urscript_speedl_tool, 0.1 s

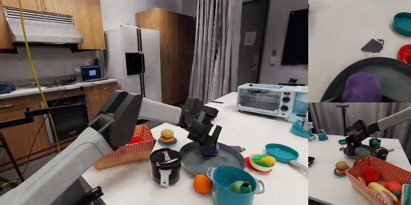R 211 376 623, 68 60 43, 54 -1 -84, 74. Camera 423, -1 26 96, 100 4 0

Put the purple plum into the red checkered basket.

speedl(in_tool([0.000, 0.000, 0.000, 0.00, 0.00, 0.00]), a=5)
rq_move(0)
